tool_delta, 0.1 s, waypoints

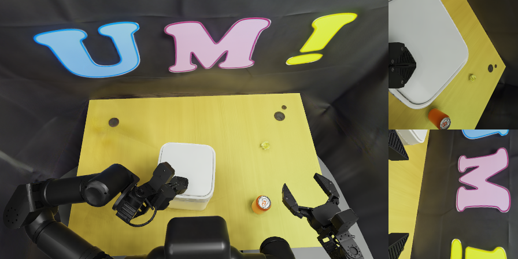R 337 825 252, -30 26 92, 95 1 31, 108. L -34 894 249, 46 77 45, 70 0 -71, 0. Camera 1230, 0 89 46, 100 0 0

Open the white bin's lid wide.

L484501520500500500500
